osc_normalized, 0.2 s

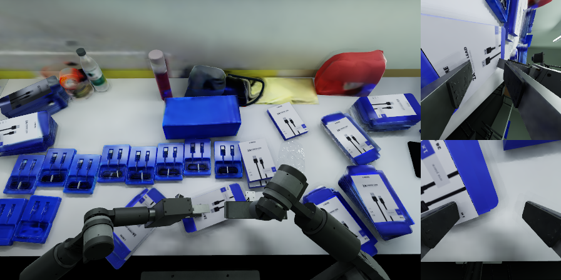R 399 -166 38, 17 1 -99, -2 -100 -1, 86. L 397 -20 55, 15 -83 -53, 9 -53 85, 41. Camera 259 -46 800, 47 0 -89, -1 -100 0

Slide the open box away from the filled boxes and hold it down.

[-0.043, 0.003, -0.002, 0.000, 0.006, -0.053, -1.00, -0.016, 0.007, 0.003, -0.003, -0.003, -0.061, 0.07]
